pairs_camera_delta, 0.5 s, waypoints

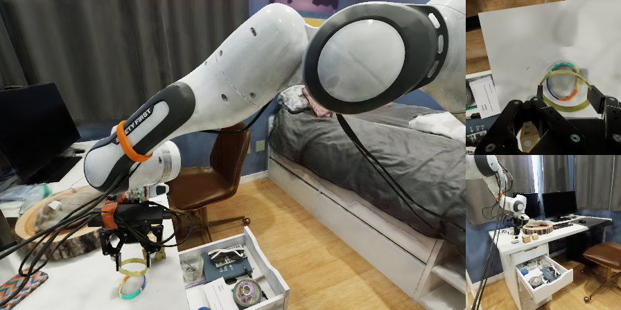R -244 274 560, -2 99 10, -98 0 -18, 66. Camera 524, -2 -92 -39

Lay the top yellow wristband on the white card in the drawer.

position x=+137 y=-46 z=+53 rotation rx=+6.7 ry=-8.6 rz=-3.6 grip=-40
